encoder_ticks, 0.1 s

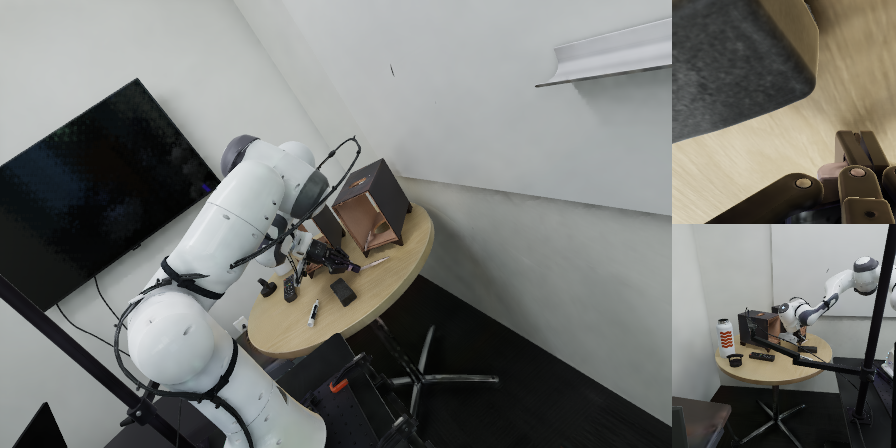R joints 18 72 63 -103 -98 92 147, 515 -319 21, -25 -51 -82, 89 -46 2, 4. Camera -583 -255 579, 94 -8 -34, -26 -80 -54
2253,2866,2759,870,929,3100,3726,4

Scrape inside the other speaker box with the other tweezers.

2208,2830,2820,806,945,3081,3690,0
